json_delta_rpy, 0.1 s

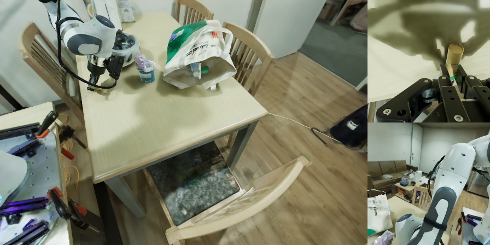R 306 392 16, -42 21 -88, -45 -89 0, 15. Camera 361 -421 590, 31 55 -78, 87 -49 0

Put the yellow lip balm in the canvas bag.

{"arm": {"position": {"x": 3.4, "y": -4.6, "z": 15.8}, "rotation": {"roll": 0.0, "pitch": 0.1, "yaw": -0.6}, "grip": 0.00}}
